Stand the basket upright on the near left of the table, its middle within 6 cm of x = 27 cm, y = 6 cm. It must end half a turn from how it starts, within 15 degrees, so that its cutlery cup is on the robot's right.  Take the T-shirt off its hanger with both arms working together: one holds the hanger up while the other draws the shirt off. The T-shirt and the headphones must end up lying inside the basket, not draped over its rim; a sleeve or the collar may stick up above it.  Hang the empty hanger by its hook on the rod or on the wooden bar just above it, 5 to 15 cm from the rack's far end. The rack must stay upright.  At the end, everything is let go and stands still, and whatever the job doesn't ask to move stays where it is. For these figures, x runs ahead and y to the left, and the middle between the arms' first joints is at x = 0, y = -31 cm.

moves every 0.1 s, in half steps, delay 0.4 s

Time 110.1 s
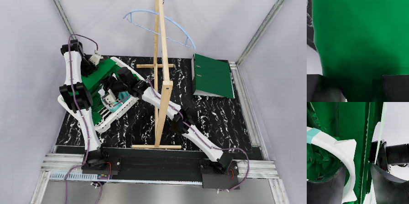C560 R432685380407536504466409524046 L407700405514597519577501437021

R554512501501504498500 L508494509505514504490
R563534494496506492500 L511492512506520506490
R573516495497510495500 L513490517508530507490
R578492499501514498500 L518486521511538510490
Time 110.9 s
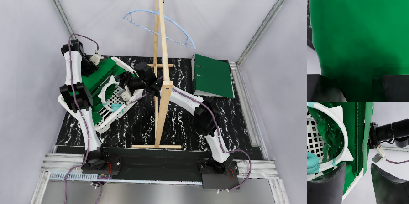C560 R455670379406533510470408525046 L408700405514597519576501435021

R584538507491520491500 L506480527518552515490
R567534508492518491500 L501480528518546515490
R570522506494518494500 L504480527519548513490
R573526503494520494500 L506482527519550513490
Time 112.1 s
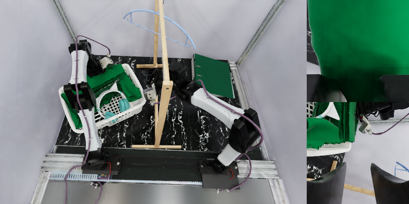C560 R489656375409529530479406527046 L418699404521597513546502411020

R583558496487520489500 L522488497509554503490
R567552501488516492500 L517488499509546503490
R571550502486516491500 L515490492506546502490
R572558499484516491500 L511492485504542501490
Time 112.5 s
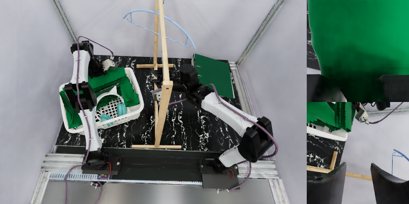C560 R501653373411527536482405527046 L421700402523597509533500406020

R583568496480518489500 L511496474500544500490
R582564494480516489500 L509502461496542501490
R574560493482514490500 L507502454494538500490
R544566496480508489500 L505500466496532499490
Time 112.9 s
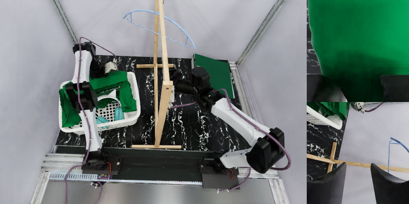C560 R513651372413525543485405526046 L424700400524597503520498402019

R517576499478502489500 L504494482501524498490
R499580504478500489500 L502492494503518499530
R494582506478498489500 L503492497503516499530
R495578509480498489500 L504492495503516499528
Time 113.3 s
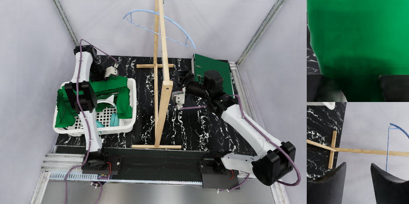C560 R526649370418524551488404526046 L425702394525597495508493401018

R495576509480498489500 L506492487499510497500
R495572509482500490500 L508492484497506497500
R495556509485500493500 L508494484495502496500
R499530504493500496500 L508498484495500496500
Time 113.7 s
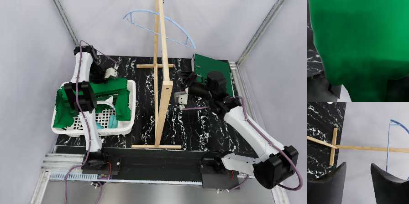C560 R528649369418525552488405527046 L424702395524597496502496400046

L507502485492498497500
R500490500 L506504487492498497500
R500490500 L506476496505498497500
R500490500 L506450502518498497500
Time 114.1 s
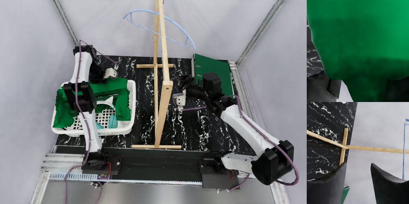C560 R527659370419533549484408536046 L424701395523597497497498400047

R500490500 L504422508530498497500
R500490500 L500402513539498496500
R500490500 L492398518544498496500
R500490500 L484406518540498494500
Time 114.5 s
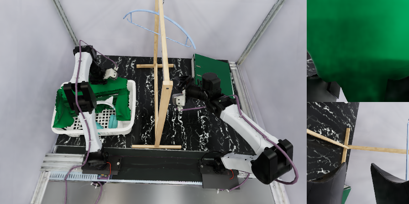C560 R527660370420534549484408537046 L424700393524597495497495400047

R500490500 L480426516533500496500
R500492500 L472436516528498497500
R500492500 L471438518528500497500
R500492500 L475438517528500497500
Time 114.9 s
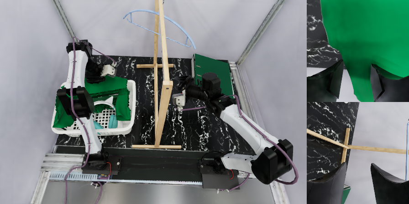C560 R527659370420534549484408537046 L425685391524597510497511401047

R500492500 L477436518528500497500
R500492500 L481442519524500497500
R500492500 L487456521520500498500
R499492502 L488466517515500499500
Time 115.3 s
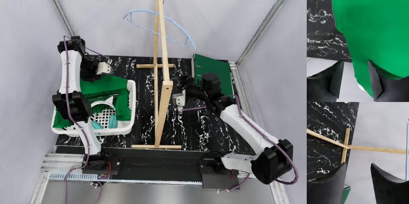C560 R527659370420534549484408537046 L422676391525595520497521402047

R499494502 L487476513511498497500
R499496502 L485472512513498498500
R499496502 L485468514516498497500
R499496502 L485464514516498497500
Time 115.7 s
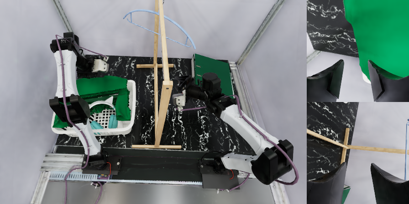C560 R527659370420533549484408536046 L420669391525593528497530405047

R499496502 L487462515518498497500
R499496502 L487468515515498499500
R499496502 L489478513511498499500
L491484514509498499500
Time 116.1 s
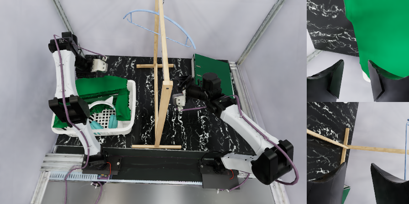C560 R527659370420533549484408536046 L420668391526592529497531405047

L491486516509498499500
L491488516509498499500
L490488518509498499500
L492490516509498499500
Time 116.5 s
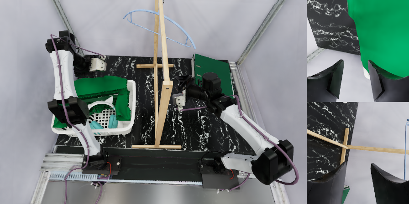C560 R527659370419533549484408536046 L419665390526591531497533406047

L494494517507500498500
L497502514
L498502512
L499506510
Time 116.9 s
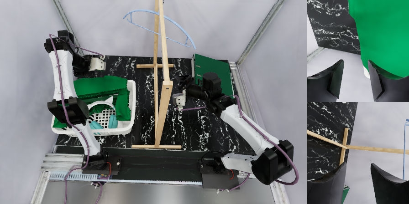C560 R527658370419533549484408535046 L419664390526591533498534406047

L497508508
L498508506
L499508504
L499508502
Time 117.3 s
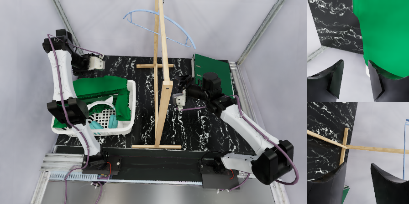C560 R527658370420533549484408535046 L418662391526590535498537407047

L500506500
hold
hold
hold
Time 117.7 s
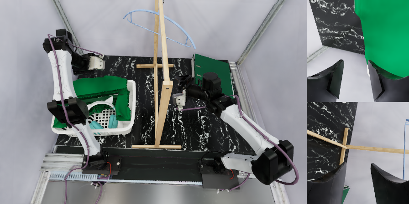C560 R527658370420533549484408535046 L418663392527590535498537407047

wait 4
L518512516499498502460
L535526535497496501460
L550540552497496501464
L561556563493494502493
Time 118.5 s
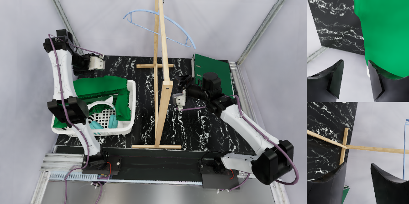C560 R527658370420533549484408535046 L418664392527590535498537407047

L547554556493492502500
L539554553492488504500
L537548552494488504500
L533536547496488505500
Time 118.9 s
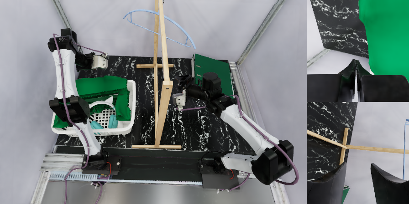C560 R527658370420533549484408535046 L423665396528589535497538407001

L535548541494490504500
L536558531492490506500
L532570523488492504500
L533586515484494505500
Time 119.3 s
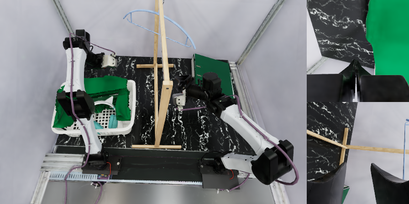C560 R527658370420533549484408535046 L430674404528591532499533406000

L527586496479494506500
L519576481477494505500
L509546465479494506500
L504526457482496504500
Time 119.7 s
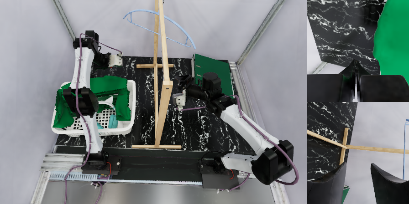C560 R527658370420533549484408535046 L436680408527591530501531405000

L502516463484496505500
L502508456484496505500
L501498452485496506500
L503496448484498505500
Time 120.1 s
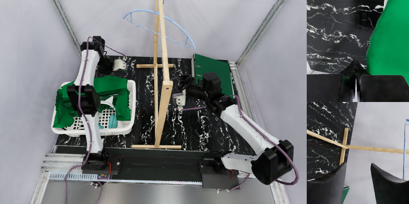C560 R527658370420533549484408535046 L439690406527594522501522402000

L503496448484498505500
L503492448485498506500
L501494446484498505500
L503494442484498505500
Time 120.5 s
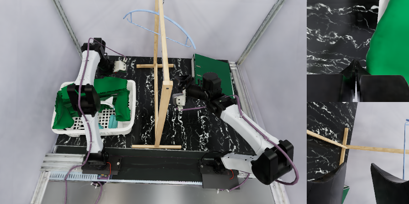C560 R527658370420533549484408535046 L439692405527594519502519402000

L503494442482498504500
L503494442482498504500
L502492450484498505500
L503492454485498506500
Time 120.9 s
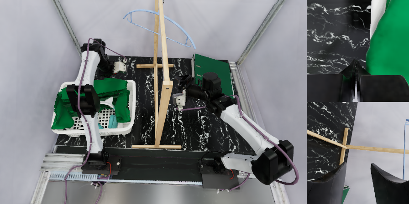C560 R527658370420533549484408535046 L439692402527595517502517401000

L501492458488498504500
L503492461490498505500
L503492461490498505500
L502492463490498505500
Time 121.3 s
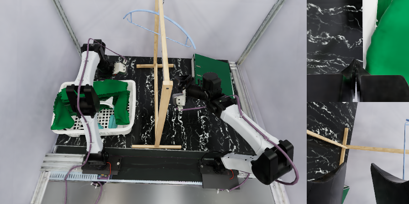C560 R527658370420533549484408535046 L439692400527595514502514401000

L502492469492498506500
L501494477492498504500
L500500481492498504500
L498504487493500502500
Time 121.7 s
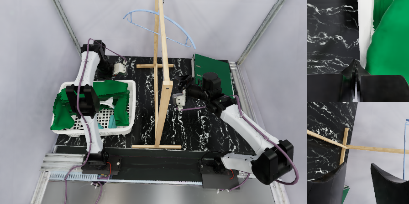C560 R527658370420533549484408535046 L439692398526596513502513401000

L496504492
L497504497
L497504497
L498504499
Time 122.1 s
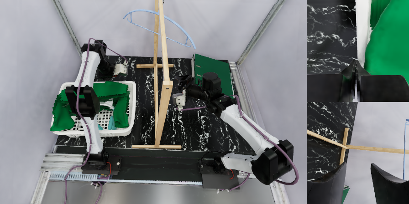C560 R527658370420533549484408535046 L439690396525596511502511401000

L499504502
L499504502
L501504504
L501504504
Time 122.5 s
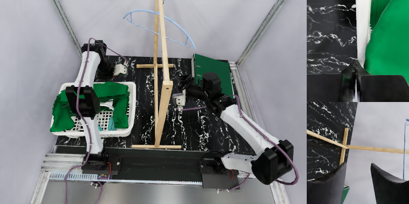C560 R527658370420533549484408535046 L439690395524597510502509400000

L501502504
L500504506
L500504506
L502504507
